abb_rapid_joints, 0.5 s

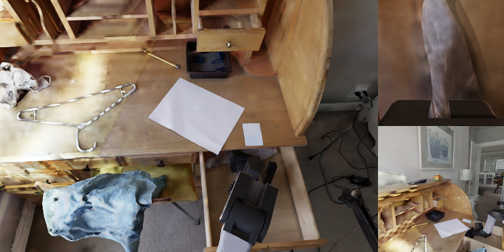R joints -30 157 78 51 -16 82, 529 -208 31, 86 -19 -46, -45 11 -89, 0. Camera 156 -11 912, 48 -3 -87, -6 -100 0
MoveAbsJ [-30.4,157.5,77.9,50.5,-15.8,82.1], vmax, fine, tool0;
g_MoveTo 0.0;

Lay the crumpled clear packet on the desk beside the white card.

MoveAbsJ [-37.2,145.6,64.2,37.9,-19.0,73.5], vmax, fine, tool0;
